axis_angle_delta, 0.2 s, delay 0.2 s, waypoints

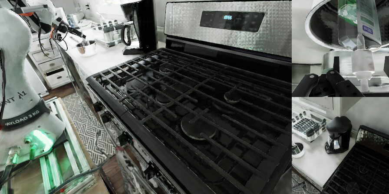R 405 660 132, 74 9 -67, -13 99 0, 62. Camera 125 -504 361, 43 67 -61, 79 -61 -12

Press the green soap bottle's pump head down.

position: -1.6 -0.3 1.2; rotation: -0.74 -0.66 0.12 0.4; gripper: 6.2
